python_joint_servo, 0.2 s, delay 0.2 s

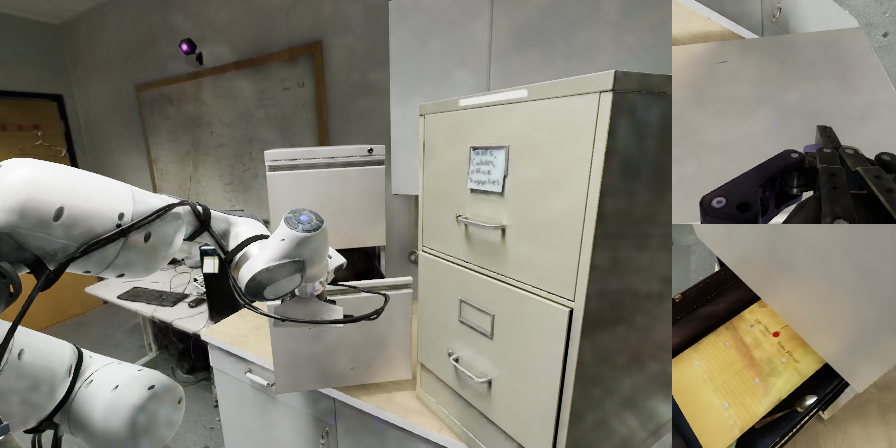R joints 11 -42 -34 -158 6 139 -54, 406 -78 278, 40 34 -85, -53 84 8, 0. Camera -180 -551 698, 81 53 -23, 54 -84 -5
arm.servo_j([0.198, -0.728, -0.597, -2.763, 0.109, 2.428, -0.946])
arm.gripper.move(0.000)

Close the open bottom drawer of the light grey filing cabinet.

arm.servo_j([0.432, -0.553, -0.875, -2.588, 0.211, 2.513, -1.246])
